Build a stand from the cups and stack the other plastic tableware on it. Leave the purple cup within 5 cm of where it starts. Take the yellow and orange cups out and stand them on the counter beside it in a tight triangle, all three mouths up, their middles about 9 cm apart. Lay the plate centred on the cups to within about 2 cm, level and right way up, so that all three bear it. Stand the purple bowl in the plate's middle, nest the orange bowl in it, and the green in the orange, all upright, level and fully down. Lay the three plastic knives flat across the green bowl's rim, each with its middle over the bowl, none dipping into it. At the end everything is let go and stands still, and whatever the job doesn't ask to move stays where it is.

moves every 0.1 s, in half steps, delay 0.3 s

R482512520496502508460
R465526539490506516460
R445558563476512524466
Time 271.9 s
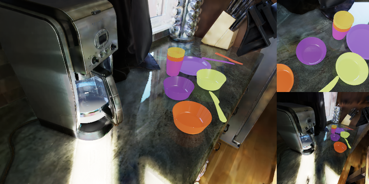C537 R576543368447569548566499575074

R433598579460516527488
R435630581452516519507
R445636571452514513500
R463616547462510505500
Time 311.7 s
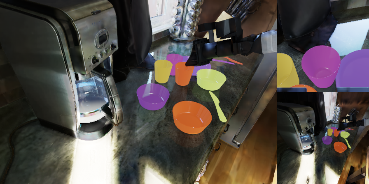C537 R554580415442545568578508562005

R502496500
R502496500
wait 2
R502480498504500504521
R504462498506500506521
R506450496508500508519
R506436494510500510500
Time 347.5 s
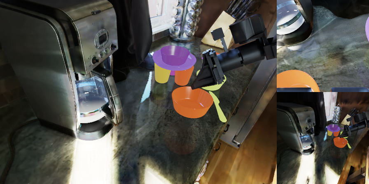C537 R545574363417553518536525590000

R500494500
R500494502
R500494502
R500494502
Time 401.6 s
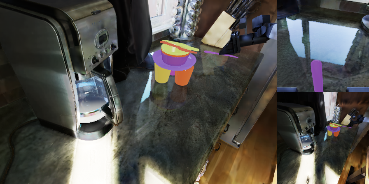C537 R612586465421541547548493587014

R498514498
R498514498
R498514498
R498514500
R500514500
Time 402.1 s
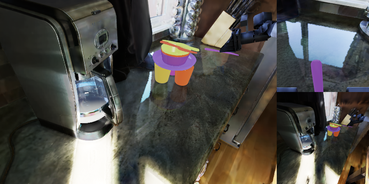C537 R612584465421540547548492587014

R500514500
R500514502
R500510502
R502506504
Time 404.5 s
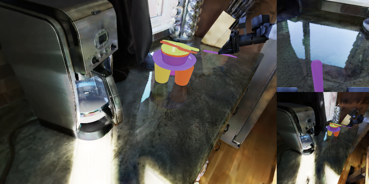C537 R609586464420540546547493588014

R419382437504538504490
R413394431500540504490
R411402425494542504490
R413406421492542504490
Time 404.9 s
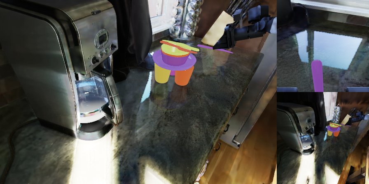C537 R595574454423539551553493585014

R417396423496544504490
R423388421498544506490
R425398417494544504490
R427406413492544504490
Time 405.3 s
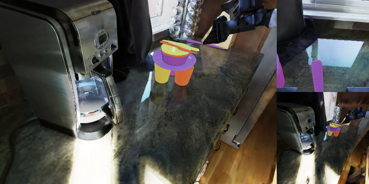C537 R576564442430541559563496578014

R425422419492542502490
R425440425492540502490
R429456431494536502490
R431478441494530502490
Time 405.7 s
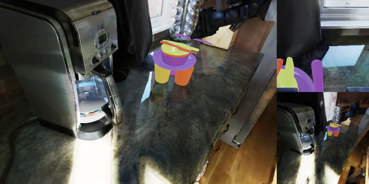C537 R556554429437541566571498570014

R443526453490526498490
R455556461490522496490
R473558468492516496490
R484550474496510496490
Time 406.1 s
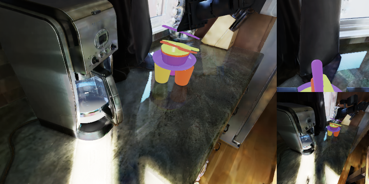C537 R538544417441537572577500564014

R496542484496508496490
R504532492498508498490
R508516498498508500490
R510506500500508500490
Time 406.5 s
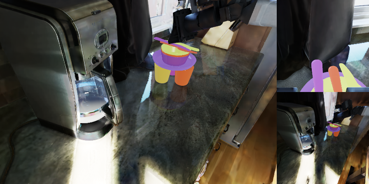C537 R532553411444543571579500562014

R508492500502506502490
R508492500502506502490
R508492498502506502490
R508494498500506502490
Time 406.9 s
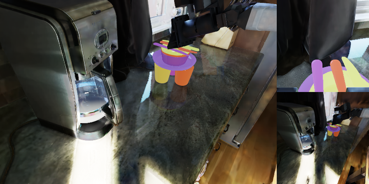C537 R531558410445545571579499561014

R508492498
R508490496
R506490496
R506490494
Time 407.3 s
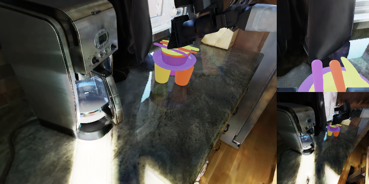C537 R532559411446545572580500560014

R504490494
R504492494
R504492494
R504492496
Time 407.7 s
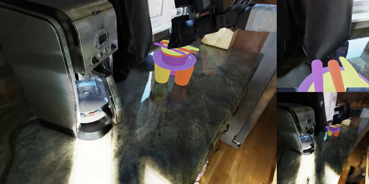C537 R532559411447544572581500559014

R502492496
R502494496
R500496498
hold
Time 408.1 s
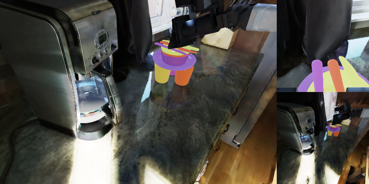C537 R532558411447544572581500559014

R504482496502500502514
R506464494504500504510
R510450492506500506510
R512442490508500508495
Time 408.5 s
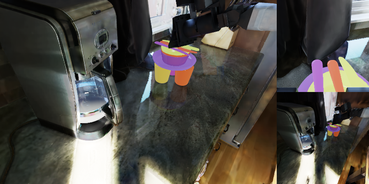C537 R532558411447544573581500559014

R510440492508500510500
R510444492508500510500
R514448486508500508500
R516450478506500508500
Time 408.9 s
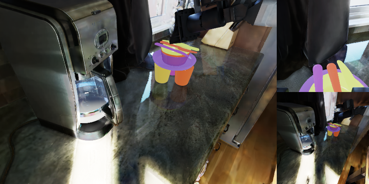C537 R534551409446541573581501559024

R535470455500502498500
R551490437492502490500
R555506433490504486500
R549514439490502486500
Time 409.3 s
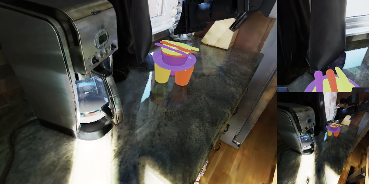C537 R536542406443535575580503559024

R529536462490502486500
R514554480488502484500
R502556494490502486500
R500548500492502488500
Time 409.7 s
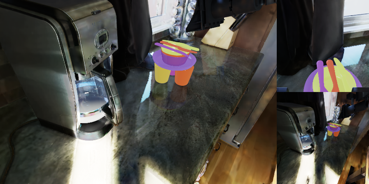C537 R543537396444537574580502560024

R498538504494502492500
R498530506496502494500
R496528506496502494500
R496528508496502494500
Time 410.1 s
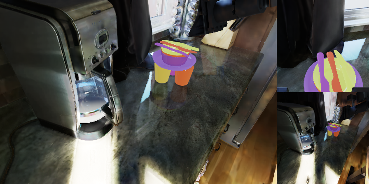C537 R545540392445541573580501560024

R496524506496502494500
R496524506
R494522506
R494518506
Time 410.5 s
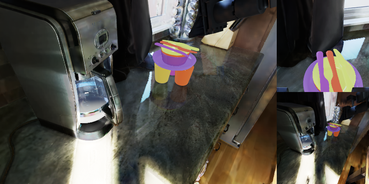C537 R545541392446542573580501559024

R496510504
hold
R500490500
R498488500
